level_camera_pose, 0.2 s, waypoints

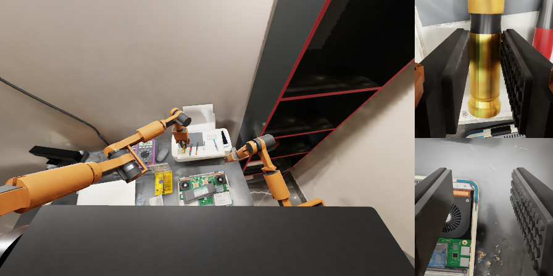R 144 753 415, -9 94 34, 97 0 24, 34. L -153 795 548, 1 100 8, 100 0 -6, 18. Base. Camera 956, 1 79 61, 100 -1 0
R536688354491594534597500524034 L462699387501600508600500494018 B500500500

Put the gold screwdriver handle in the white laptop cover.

R536688354491594534597500524037 L462702387501600508600500494000
